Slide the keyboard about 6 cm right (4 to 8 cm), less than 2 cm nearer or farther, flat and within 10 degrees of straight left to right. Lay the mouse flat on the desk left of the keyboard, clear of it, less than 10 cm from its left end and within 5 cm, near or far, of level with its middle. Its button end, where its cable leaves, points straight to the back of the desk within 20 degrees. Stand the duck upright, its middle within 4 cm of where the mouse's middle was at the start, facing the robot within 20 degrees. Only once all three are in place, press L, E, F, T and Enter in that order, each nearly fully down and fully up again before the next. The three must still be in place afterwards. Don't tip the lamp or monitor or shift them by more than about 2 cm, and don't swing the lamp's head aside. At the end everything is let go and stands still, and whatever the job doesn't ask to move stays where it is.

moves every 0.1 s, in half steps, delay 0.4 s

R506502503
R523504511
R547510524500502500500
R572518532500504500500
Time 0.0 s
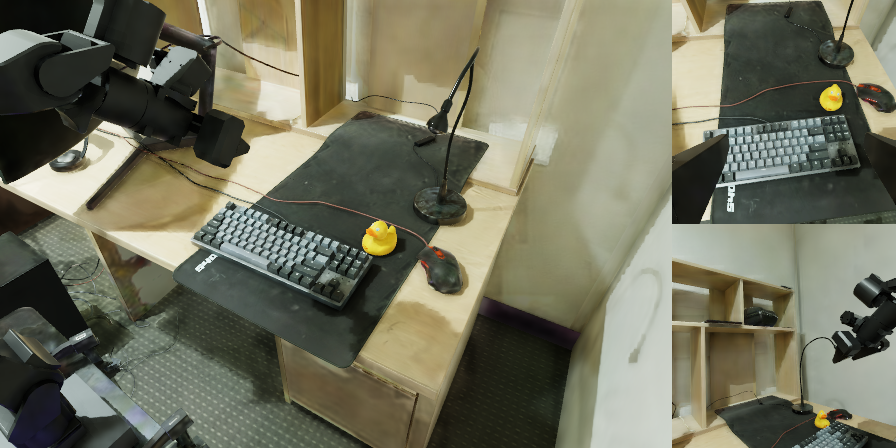C540 R458580388546564561580499440086

R595528537497506500500
R616540536497506500500
R635552531500506500500
R649568523500506500500
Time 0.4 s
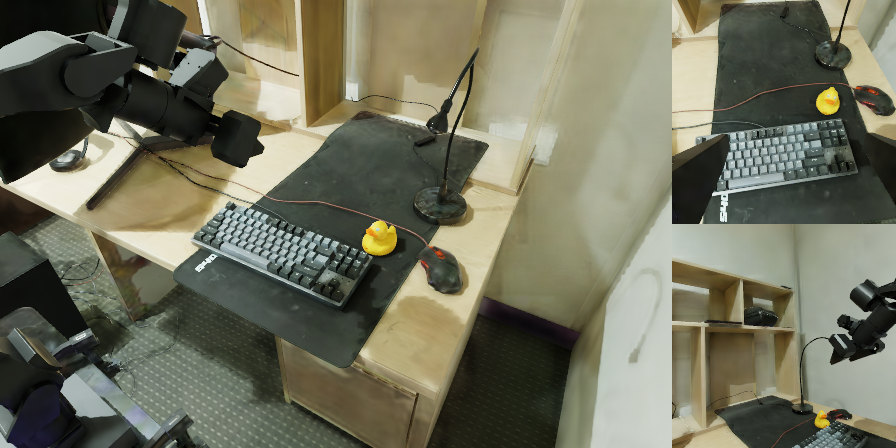C540 R466582391547565560579499439086

R657582511500506500500
R658594496499508499500
R655606479499508499500
R647612465501506499500
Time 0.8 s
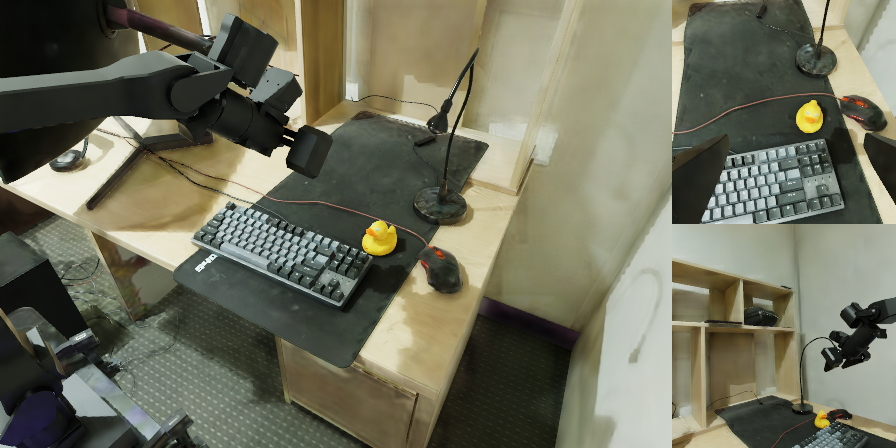C540 R492593397549566557576499435086

R632616453501506499500
R614610447501506499500
R594600447
R573584451501504499500
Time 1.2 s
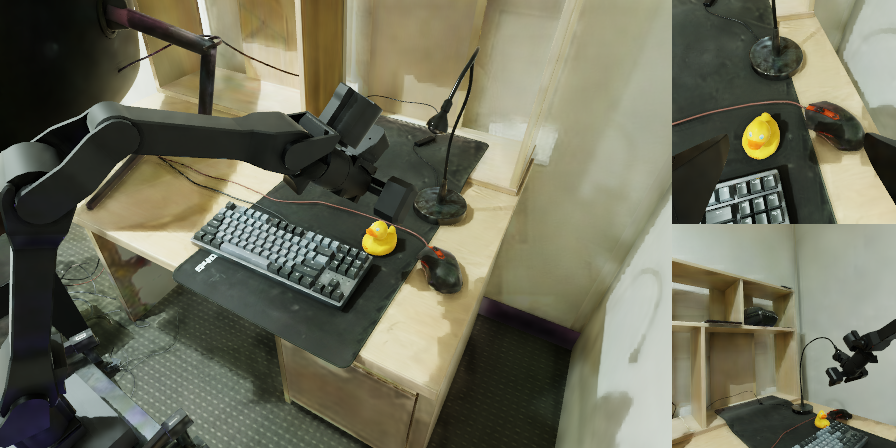C540 R523616393552567553572499431086

R552562461
R529538478
R513514493
hold
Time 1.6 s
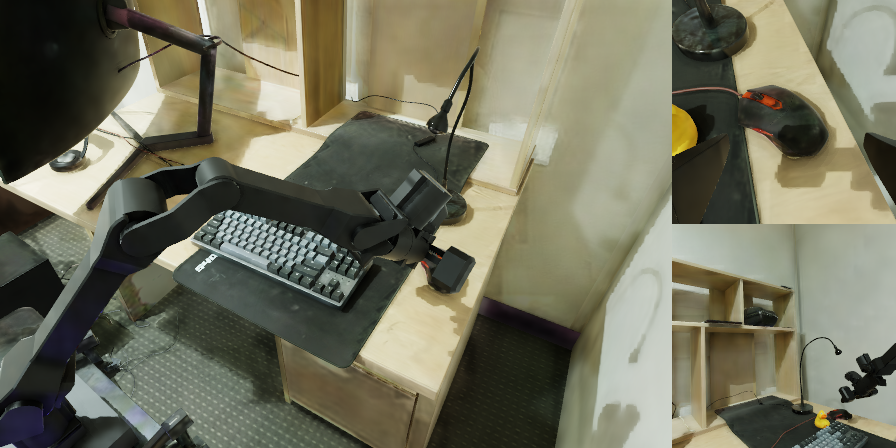C540 R542637382554566552570499428086

hold
hold
hold
hold
